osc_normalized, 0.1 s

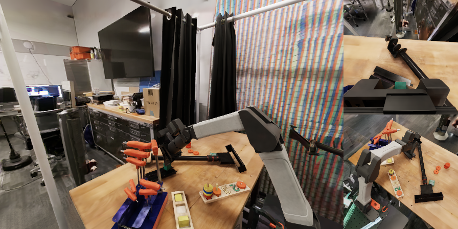R 526 29 56, 70 8 -71, 12 -99 0, 28. Camera 62 454 470, 69 -68 -24, -71 -71 -2

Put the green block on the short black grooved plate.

[0.000, 0.000, 0.000, 0.000, 0.000, 0.000, 0.53]
